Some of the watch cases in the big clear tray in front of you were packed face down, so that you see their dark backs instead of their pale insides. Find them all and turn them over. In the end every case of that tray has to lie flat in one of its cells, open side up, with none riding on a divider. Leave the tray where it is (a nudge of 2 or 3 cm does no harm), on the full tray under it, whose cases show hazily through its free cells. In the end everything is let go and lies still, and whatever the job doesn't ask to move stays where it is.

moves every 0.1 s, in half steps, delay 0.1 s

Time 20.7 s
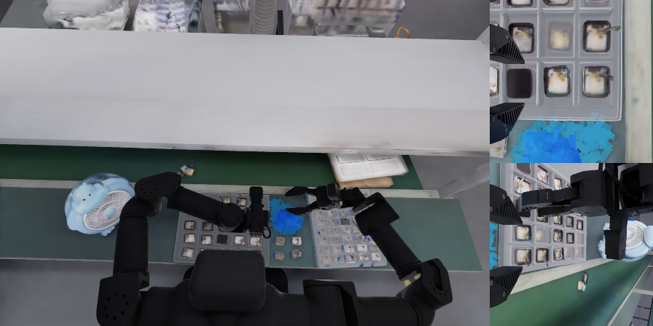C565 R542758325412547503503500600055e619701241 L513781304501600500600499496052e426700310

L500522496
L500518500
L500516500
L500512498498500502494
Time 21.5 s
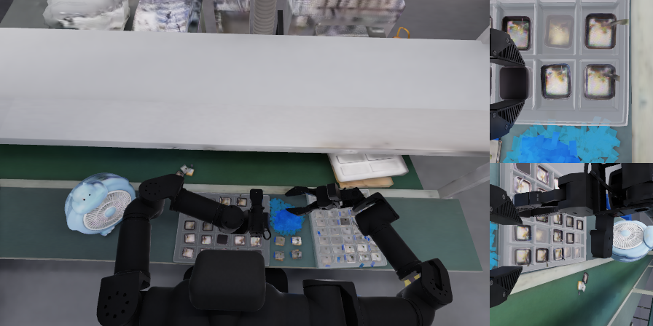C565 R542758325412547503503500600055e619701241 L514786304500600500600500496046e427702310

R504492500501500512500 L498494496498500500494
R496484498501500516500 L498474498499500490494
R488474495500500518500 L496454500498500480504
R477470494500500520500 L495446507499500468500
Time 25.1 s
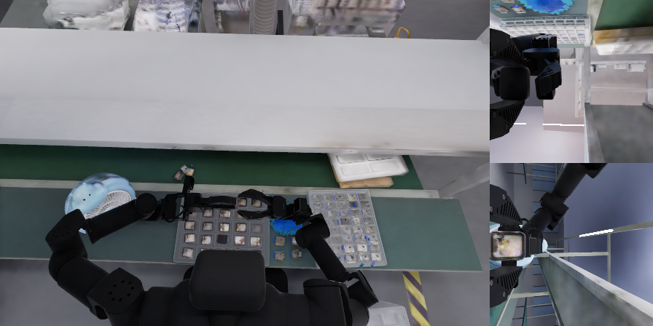C565 R494736318405469503503500600055e588742237 L494739318600493497493400501045e370707274

R496496500
R496498500
hold
hold
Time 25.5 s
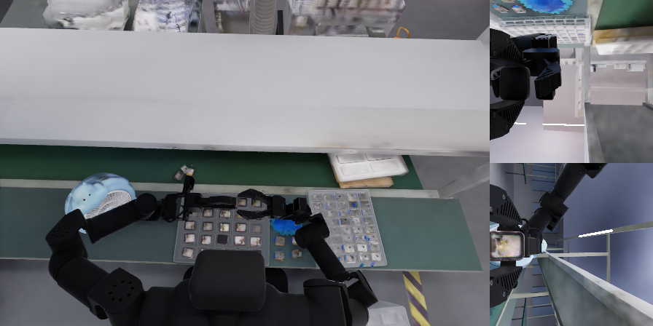C565 R494736318405469503503500600055e587742237 L494739318600493497493400501045e370707274

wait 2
R500500500500500500476
R500500500500500500476
R500500500500500500482
R500500498500498500493
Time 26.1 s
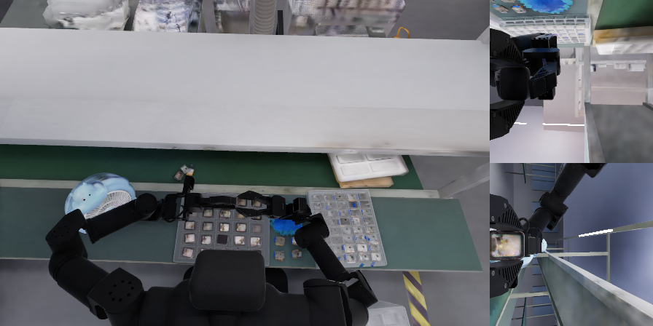C565 R493736319405469503503500600039e587742237 L494739318600493497493400501045e370707274

R500500498500498500493 L500500500500500500516
R500500498500500500493 L498500500500500500516
R502504500499500490490 L490502501501500512513
R504506500498500480490 L482504502502500522505
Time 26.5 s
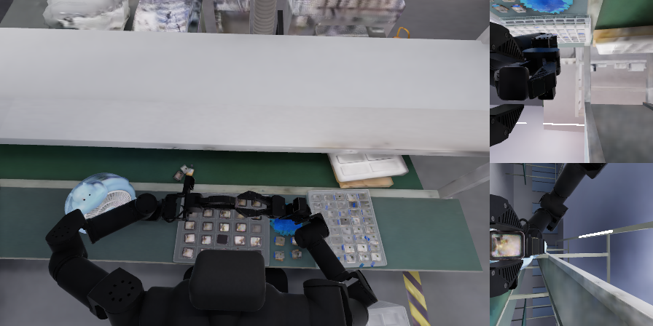C565 R493736318405470502502500600039e588741238 L493739318600495497495400501058e369707274

R510512499499500470490 L463504495503500530500
R514520497501500466490 L451508486503502536500
R519526492501500464490 L452514474503502538500
R523532488499500462490 L459518465503500538500
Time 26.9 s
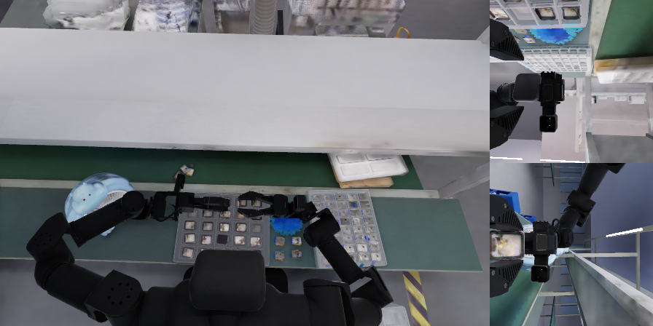C565 R495740318400491503503500600039e598734238 L486742316598519497519402500060e364700268

R525536486499500462490 L472524456501500538500
R525538484501500464490e544450494 L480526454501500538500
R524540482499500464490e538450495 L489526449503502536491
R524540482499500464490 L493530448503502536491
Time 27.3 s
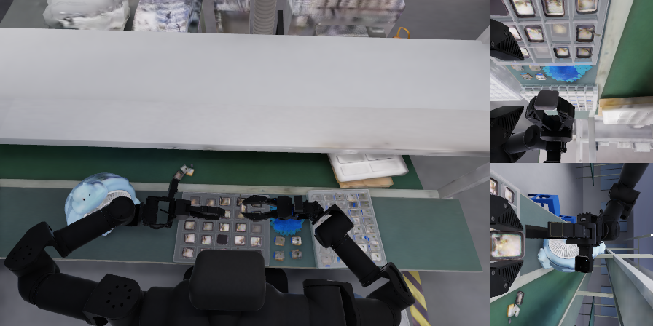C565 R499747316402517503503500600039e607723238 L480749308589546498546411499060e359693260

R524540482499500462490 L500532450501502538493
R522540480499500462490 L504532449501502538500
R520540480501498464490 L510532453501502536500
R521540482501498464490 L514532453501502536500
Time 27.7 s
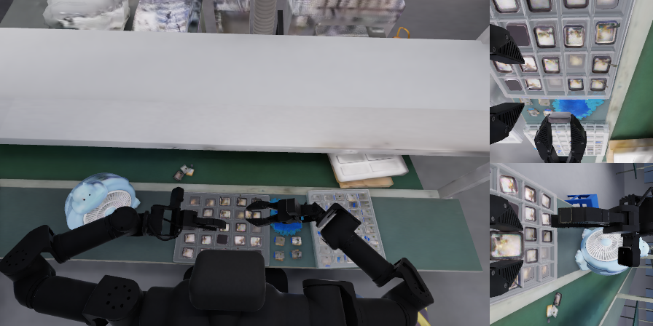C565 R504757312410543503504500600039e614713239 L479756299571570498570429498052e359693259

R521540482499500464490 L515530461501502536500
R519538482499500464490 L517530462499502536500
R517538484499498464490 L517528470499502538500e546556566
R513536487501498464490 L518524474501502536500e558564571
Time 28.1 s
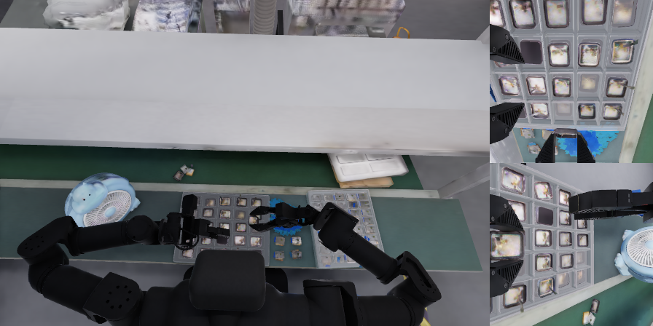C565 R508766308425566503504501600039e616709242 L480764292548588499588452497052e364698269

R503516494502498480490 L517510486502502518500
R497512494501498484490 L511510489499502516500
R508526495500500478490 L502516496500500524500
R499520492500500482490 L509512493500502522500
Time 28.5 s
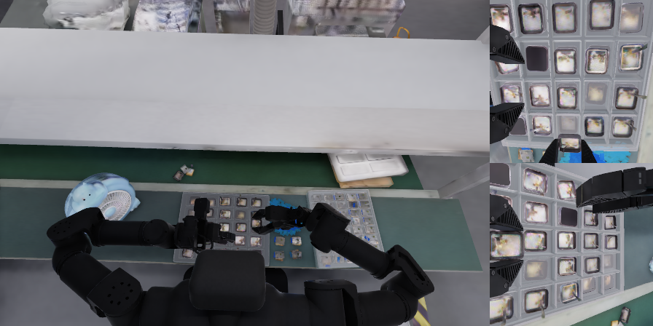C565 R511772307438579502504500600039e614711247 L483767289531595499595469496052e373706280

R500510496499500490490 L506506497501500514500
R498508498499498490490 L504506500501500512500
R502514500501500484490 L500506500501500516500e538484543
R498510498501500486490 L502506502501500516500e540474549
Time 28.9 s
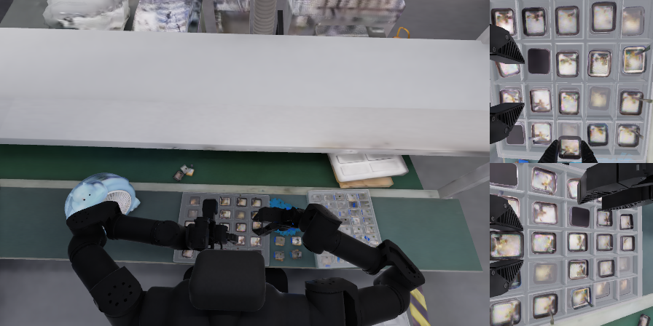C565 R512776306447585502505500600039e611715252 L484769289520598499598480496052e382709287

R496506498501498490490 L498504504501500516500
R498508500501498490490 L498506502501500514500
R498506498499500492490 L500504500501500508500
R498506498499500488490 L500504500501500512500e537464537
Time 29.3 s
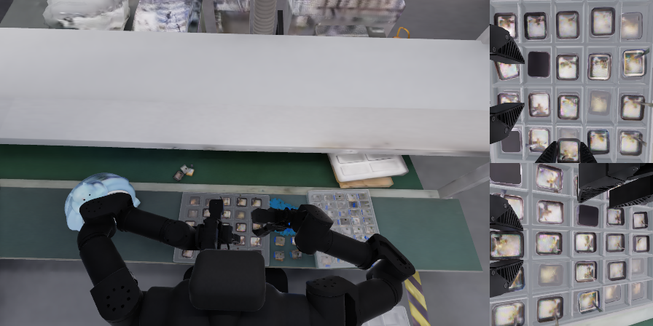C565 R512778305454589502504500600039e607717257 L484770289510599500599490496052e389706295

R500508500500500482490 L498504502500500520500e557456551
R496502500501498488490 L499502508503502516500
R494498501 L499502506503500506500
Le507488505
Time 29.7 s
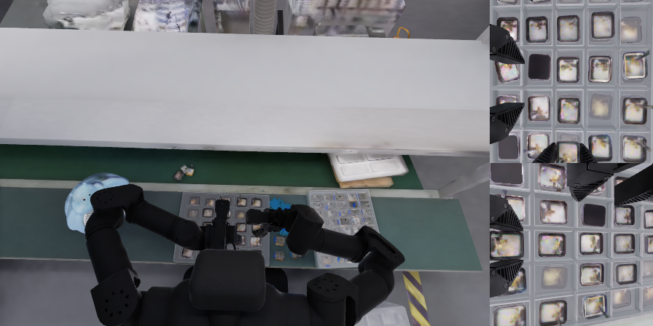C565 R512780305463593502504500600039e603719264 L484770288501600500600499496052e397702301

Le505488506
hold
hold
hold
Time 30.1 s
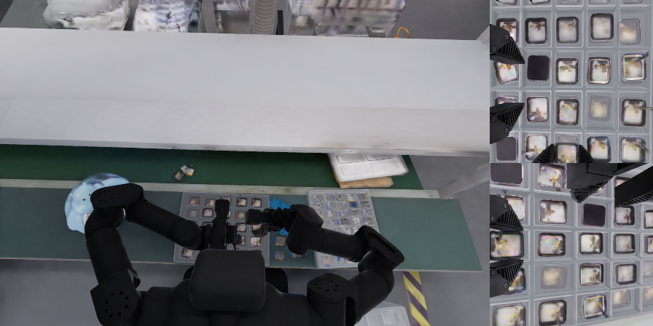C565 R512779305463593502504500600039e603719264 L484770289500600500600500496052e397700302

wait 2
R500512500
R502526500
R502526496 Le509466513
R504522496 Le512456517
R504510498498500500514 L499498506
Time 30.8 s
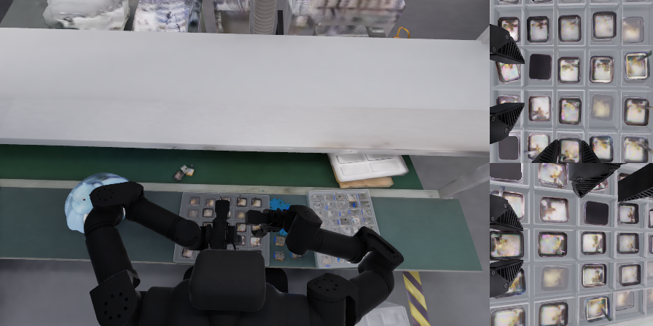C565 R511783305462593502504499600039e603720263 L484770288500600500600500496052e398698303

R506508497498502500506
R508496499 L506502497e520462516
R510482505 L512502495e528454522
R523460512501500506500 L520502496
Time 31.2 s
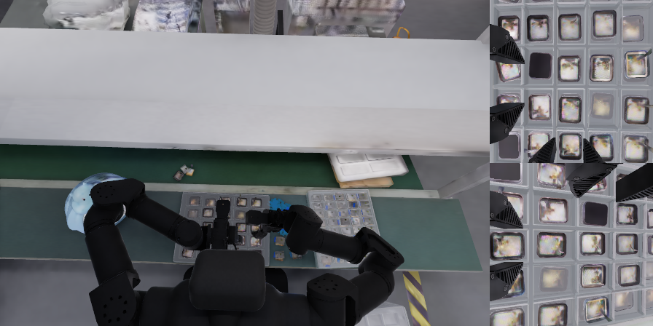C565 R511782305462592501504500600045e604719262 L485770288501600500600499496052e400694305

R530442521502498518500 L531506487
R530462519501502512500 L521506490
R540472523501504516512 L527508490e548482518
R542464524500500528512 L541510486e566486520
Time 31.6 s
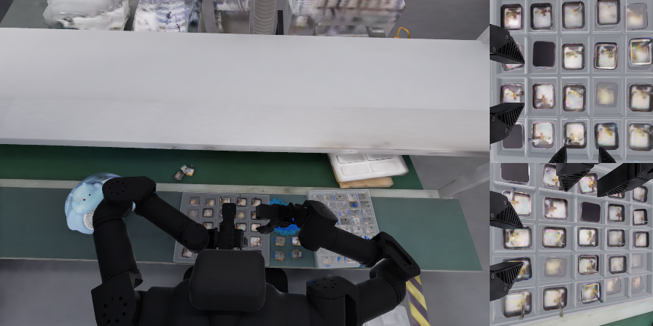C565 R515773308452588501503500600046e610712256 L490771285501600500600499495052e408693308

R548480526502504518509e542432452 L529508491
R550484524500502518500e533428463 L527510490
R550474526498500526500 L537512487
R553486527499504516500 L529510489
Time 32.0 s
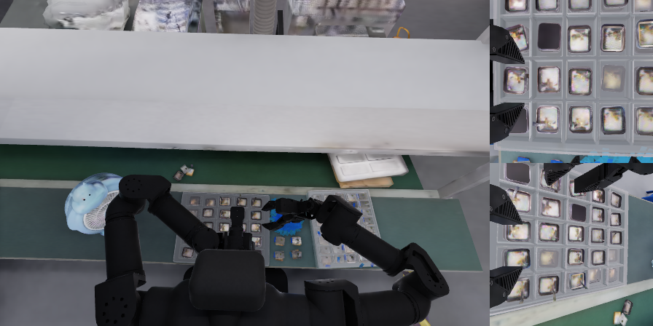C565 R522766313436577502502500600055e618700246 L498773282501600500600499495052e418693310

R550490524500502518500 L529512491
R548480526500500526500 L535514489
R550492526499502516500 L529512489
R540494519499502514500 L522514494
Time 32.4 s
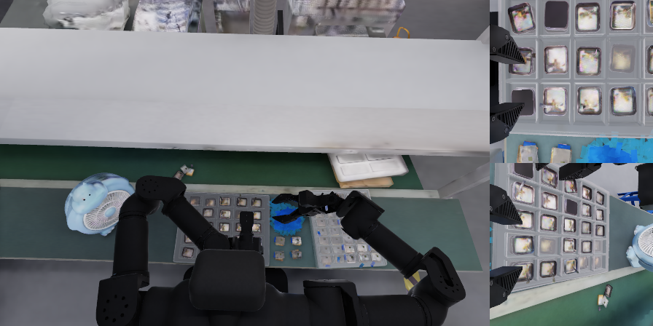C565 R531762318425566502503500600055e621691243 L505775279501600499600499495052e427696311

R532488517500500518500 L520514496
R534494519499500514500 L516514497
R523494516501502512500 L512512499
R517492515501502510500 L508512499
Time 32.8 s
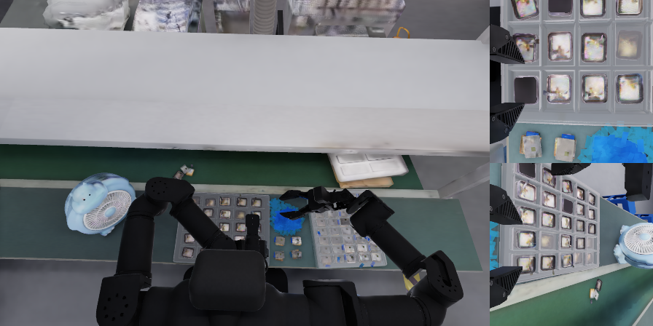C565 R537759321418557502502500600055e621693243 L510776277501600499600499495052e433698311

R513496507499500506500 L504510502
R511496509501500508500 L500510504
R509494509501500508500 L500510504
R511496509501502508500 L500512504
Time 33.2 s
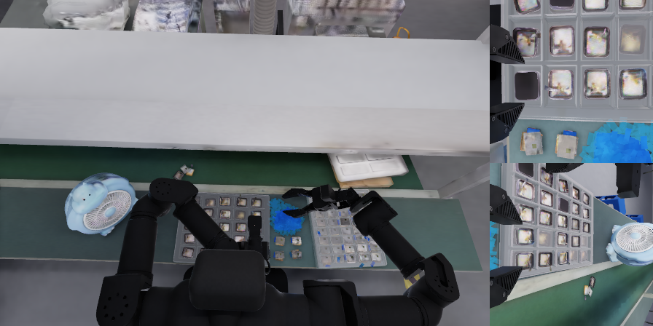C565 R539759323415553502502500600055e620695242 L512777276501600499600499495052e435699310

R509494507501502508500 L500512504
R511498507501500508500 L500512504
R508498505501500508500 L500510504
R505498506 L499508506
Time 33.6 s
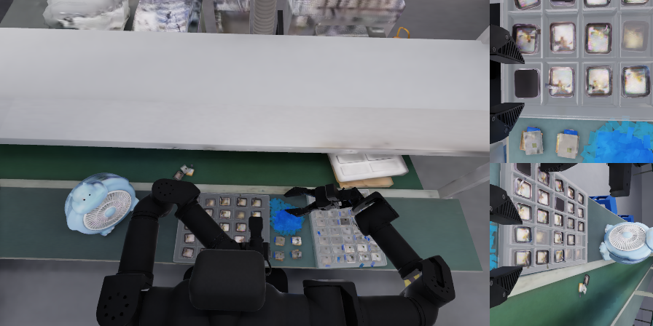C565 R541758324412548502502500600055e619698242 L512779276501600499600499495052e436700310

L497506506
L497504506
L497504506
L497504506
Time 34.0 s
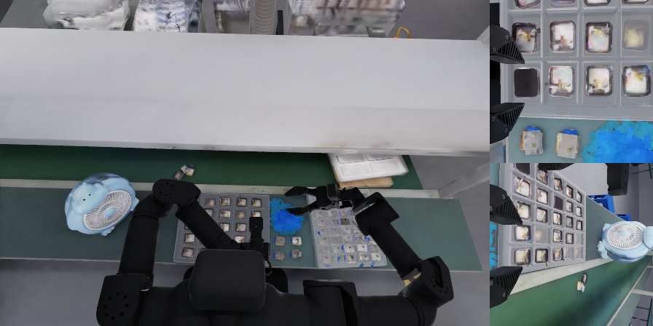C565 R541758325412547502503500600055e619699242 L513779276501600499600499496052e437700310

L497502506
L498502504
hold
hold
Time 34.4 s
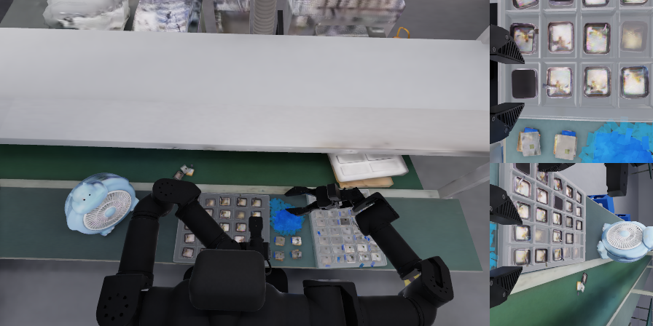C565 R542758325412547502503500600055e619699242 L512780276500600500600500496052e437699310

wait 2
L500514500500498502500
L502526502500494502500
L502528500
L500524498
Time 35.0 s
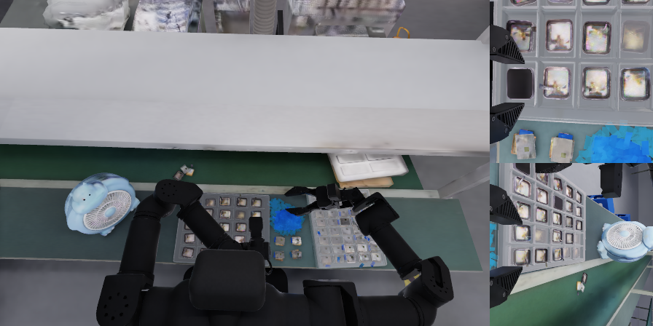C565 R542758325412547502503500600055e619699242 L513783277499600500600501498052e438700310

L498520498
L500516498e493518495
L500512498500502498494e494516497
L500514498498502498495
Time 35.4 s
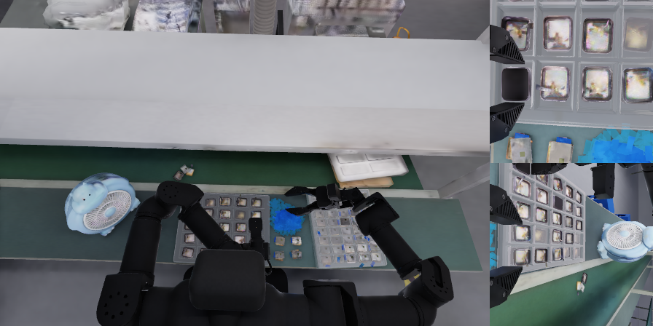C565 R542758325412547502503500600055e619699242 L512786277499600501600501498050e438702309

L500512498498500500489
L500510498498500500492
R502494500500500504500 L500498498498500500494
R504490500501500510500 L500488498500500500494
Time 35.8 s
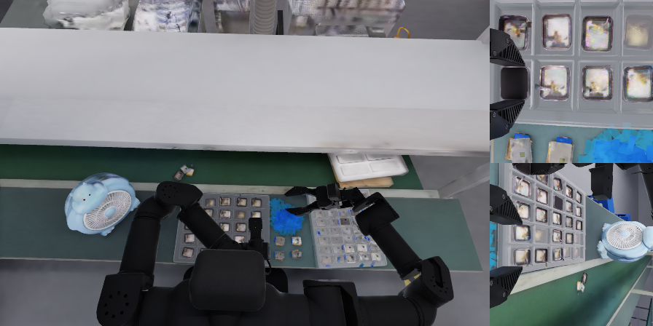C565 R542757325411546502503500600055e619700242 L512786277500600500600500497045e437703309

R500484498499500514500 L496464502499500490494
R492478495500500518500 L495442508498500480504
R479472494502500520500 L492436519499500468500
R471474492500500518500 L490438521500500460500
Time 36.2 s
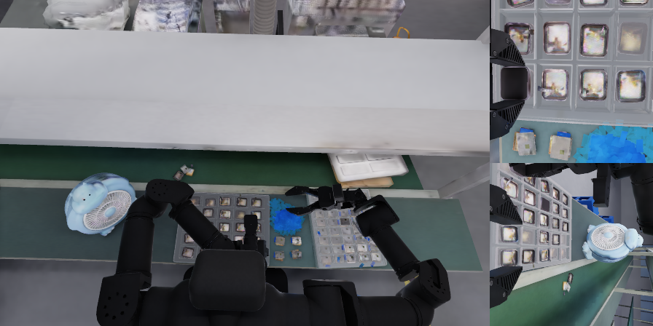C565 R540753324407536502502500600055e618702241 L512779278510600499599490498045e428701309

R465474491500500518500 L480444526499500462500
R461472489502500520500 L478446526499502462500
R459476490502500520500 L479446534500500460500
R459478492500500520500 L475450536499500462500
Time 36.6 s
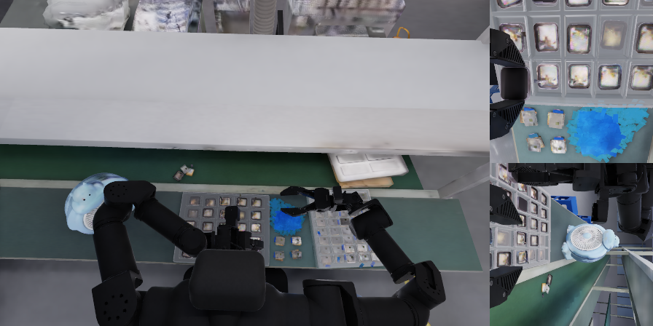C565 R534748323403523503503500600055e617706240 L509767284538592499592462498045e401697304

R457480492500498520500 L473454540499500462500e374496415
R457480492500498520500 L474456544501498462500e387498407
R457478492502500520500 L472462547499498462500
R457480492502500520500 L470462547499498462500
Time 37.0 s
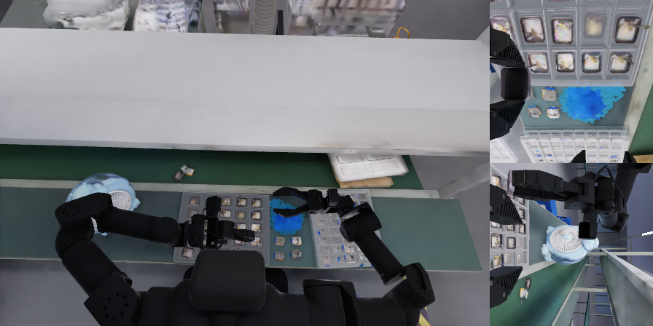C565 R526744321400509503503500600055e614714239 L505757291564577497577436497046e377695288

R455482492500500520500e471550490 L469466553499498464500
R453482492500498520500e467552493 L469468553499498464500
R455482494502498522500 L469470555501498464500
R455486494502500520500 L469472553499498464500
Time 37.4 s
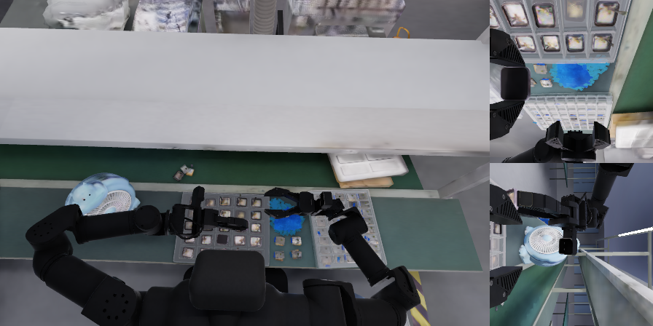C565 R517740320400494503503500600055e608723238 L499749301583555497555417498046e366693275

R455488496500500520500 L469474555499498462500
R455488496500500520500 L469474557499498464500
R456490498502500520500 L474480550497498464500
R456490498502500520500 L482482546499498464500e511528509
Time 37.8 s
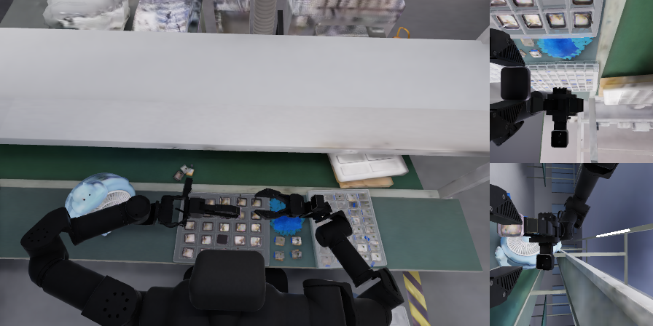C565 R508737319402480503503500600055e601731238 L494742311596529497529404499046e365694272

R456492498499500516500 L491492531499500466500e515536513
R460494498499500512500 L498494524499500468500
R472496500501500508500 L501498514498500478500
R478498500 L501502506497500486500
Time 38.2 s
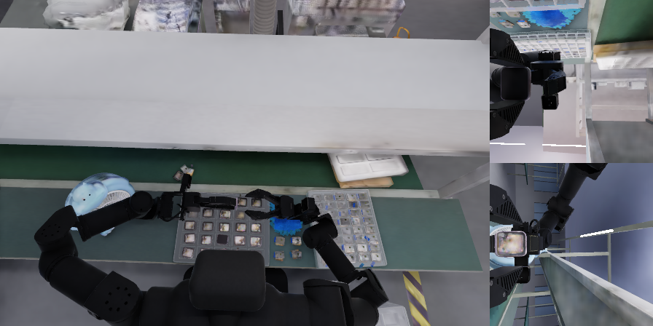C565 R500736318405470503503500600055e594738238 L493739318600505497505400499046e367700275

R480498500 L502500502499500488500
R480498500 L504502500499500490500
R482496500 L502502500499500494500
R486498499 L502502500499500494500
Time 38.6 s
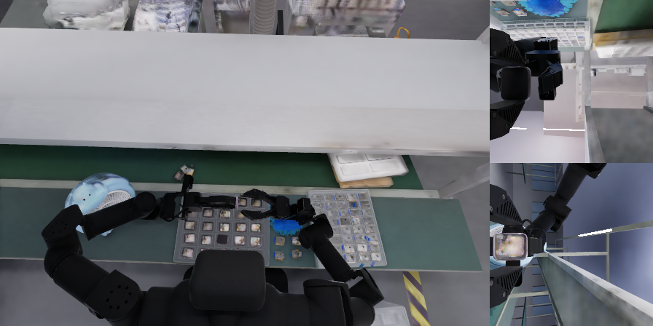C565 R497736318405469503503500600055e591739238 L493738318600496497496400500046e369702276

R488498499
R486498499 L502504498
R486498499
R488498499
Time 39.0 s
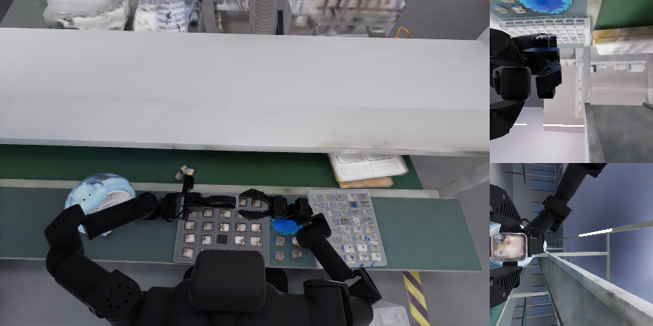C565 R495736319405469503503500600055e590740239 L494738319600494497494400500046e370703277

R492498499
R496498498
R496498500
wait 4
R500498500500500500475
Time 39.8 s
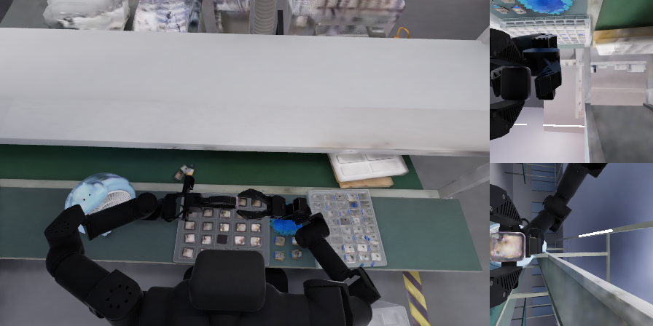C565 R494736318405469503503500600056e590741239 L494739318600494497494400500046e370703277

R498500500500500500475
R500500500500500498481
R500500498500498498493
R500500496500498500493 L500500502500500498516
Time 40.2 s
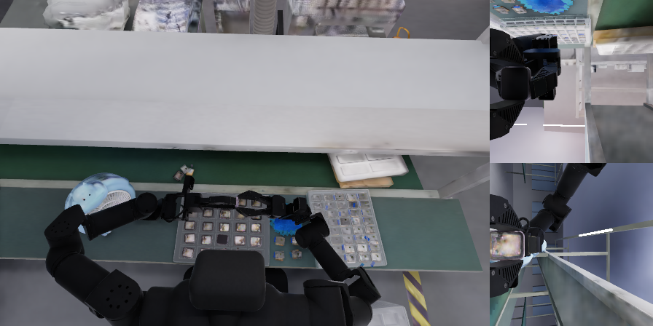C565 R493736319405469503503500600039e590740239 L494739318600494497494400500046e370703277

R500502498500500500493 L498500500500500498516
R502506500499500490490 L488504501501500510512
R506508499500500482490 L480504500502500522505
R511514493500500472490 L461506493503500530500
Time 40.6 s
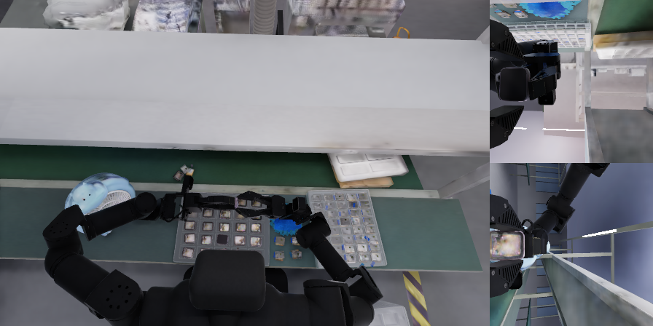C565 R493737318404473502502500600039e592738239 L492740318600499497499400500060e369702275

R515522489499502466490 L449512486501500534500
R520528474501500462490 L448522478501500538500
R521532464499498462490 L455528470503502538500
R522536458499500464490 L464532461503502536500
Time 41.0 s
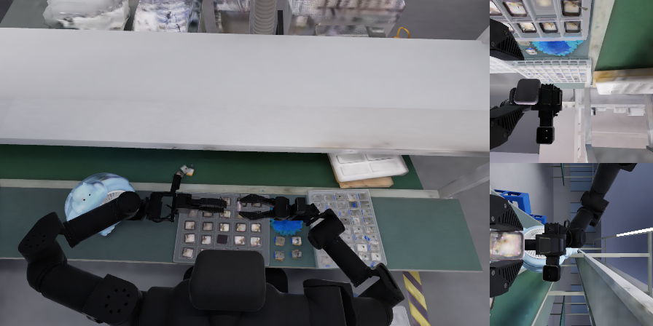C565 R496742315400497503503500600039e604728238 L482745315596526497526404499060e362695267

R522538452499500464490 L470538458501500536500
R522540448499498462490 L480540456501502536491
R520538448499498462490e543416492 L486542455501502536491
R519536446499498462490e538412499 L492542457501502536493
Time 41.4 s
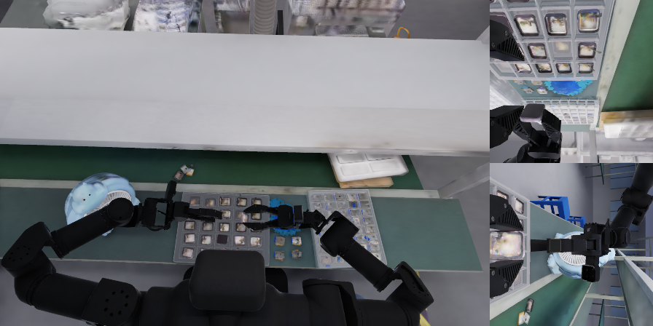C565 R500750306403524504504500600039e615711237 L476754307585553497553415498057e359691260

R517536446497498464490 L496546454501500538500
R517538444497498464490 L500544458501500538500
R517538444499500464490 L506544455501502536500
R517540442499498462490 L511542461501504536500
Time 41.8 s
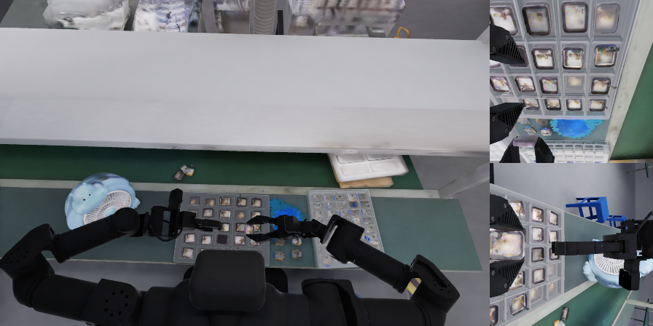C565 R504758297413548504505500600039e621693239 L474765300566575499575434498052e359692260

R517542442497496462490 L513540465499504536500
R513538447497498464490 L514534473499502536500e531540556
R512536451499498464490 L514532475499502536500e541548561
R502516472500498482490 L515514483499502516500
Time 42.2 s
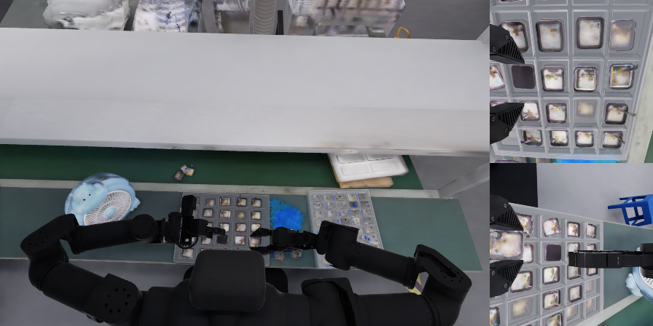C565 R509768286430571502504501600039e622684243 L475774294541591499591459497052e364697270

R494508482501500488490 L513510489501502514500
R508526479500502478490 L506514497502500524500
R494516478500502482490 L513512489500502522500
R491504489501498492490 L509508493499502510500
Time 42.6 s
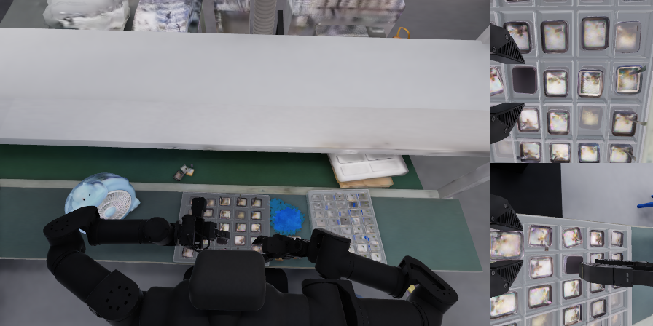C565 R511773281442582502505501600039e620699238 L476776293526597500596474497052e371702279

R491504493501498492490 L508506495499502510500
R501514494501500486490 L502508500501500516500
R493510493499500490490 L506506499501500516500
R495508494499500490490 L504506500501500512500
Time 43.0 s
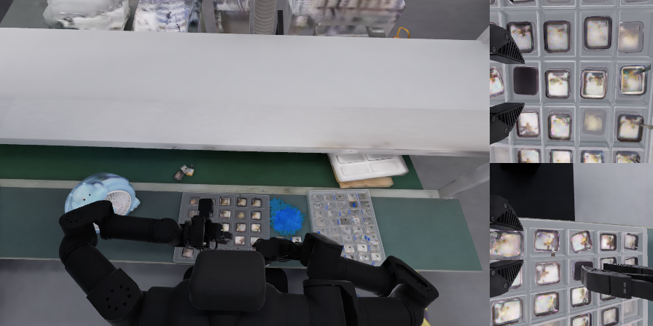C565 R511776279450586502505500600039e615711240 L477778292516599499599484496052e378705286

R498508496501498492490 L504504500501500510500
R494504497501498494490e487514531 L502504500501500508500e525480530
R500508496499500490490 L504504502501502510500e534474539
R498506502501498486490 L500502504501502516500
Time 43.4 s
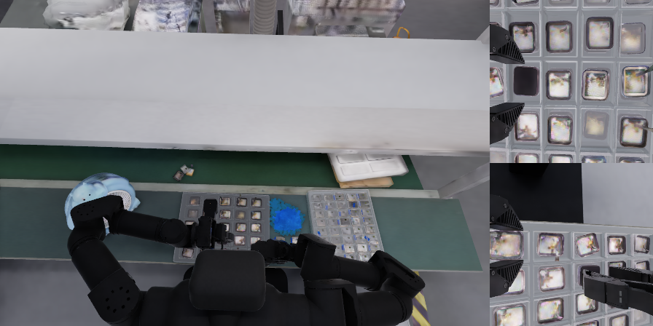C565 R511778277456590501505501600039e611717246 L477779291508600499600492496052e384705291

R494504503501498486490 L502504502501500516500
R492498503501498494490 L502502502501500508500
R499498508 Le511482513
R501498510 Le505482510
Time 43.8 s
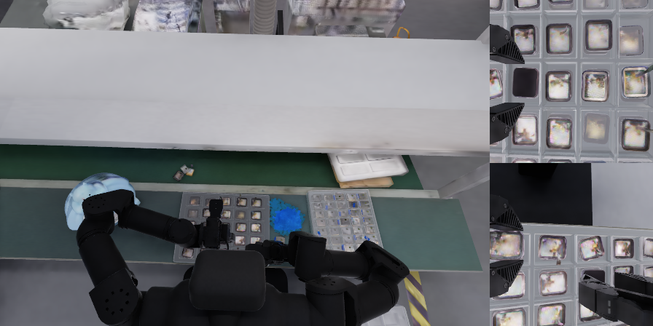C565 R511779276462592500503501600039e606721254 L477779291500600500600500496052e389704297

R501498510e499504492
R501500508e501506484
R501500506e501506484
Re501506484
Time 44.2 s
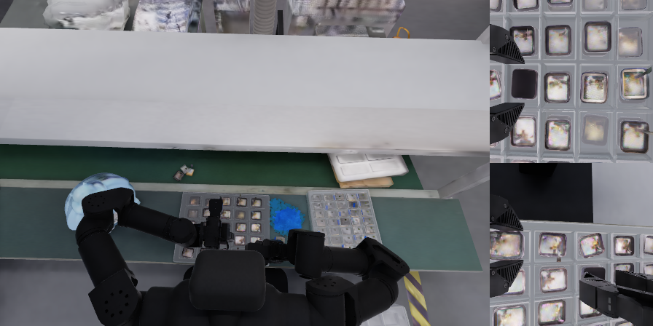C565 R511779277462593501504501600039e606720256 L477779292500600500600500496052e390702297

Re501506484
Re501506484
Re502508482
Re502508482
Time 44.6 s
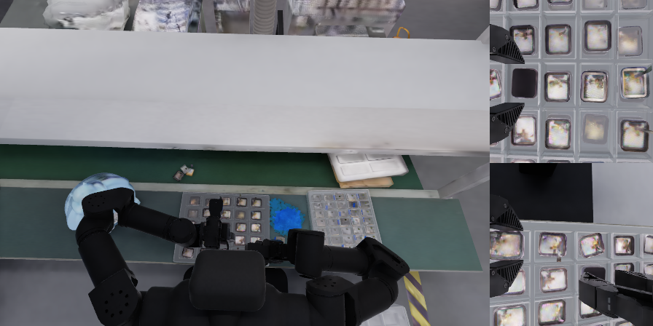C565 R511779277462593501504500600039e606720257 L477779292500600500600500496052e390702297

Re502508482
R500514500
R500526500
R504526498 Le509470515
